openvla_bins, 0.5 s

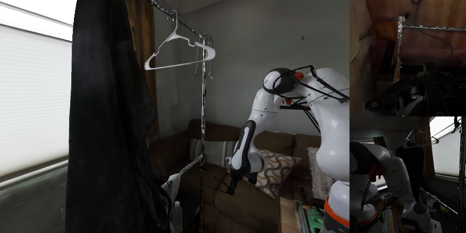R 345 465 853, -13 96 24, -54 13 -83, 6. Camera 854, -1 -99 -17

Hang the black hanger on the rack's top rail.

168 118 97 119 124 107 0
